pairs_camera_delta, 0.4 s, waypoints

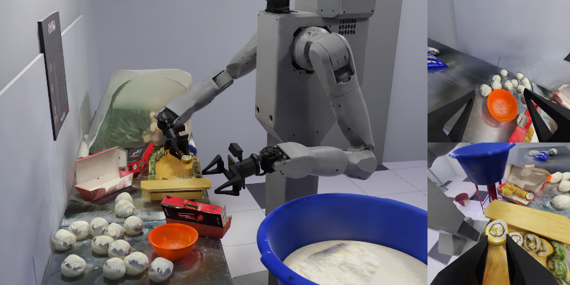R -117 63 2042, 45 74 -51, -88 24 -42, 30. L -7 119 1543, -90 31 -30, -43 -55 71, 89. Camera 919, 0 -94 -34

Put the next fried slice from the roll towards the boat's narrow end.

R: position x=-6 y=+30 z=+53 rotation rx=-4.3 ry=+5.2 rz=-0.9 grip=-2 | L: position x=+0 y=+0 z=+0
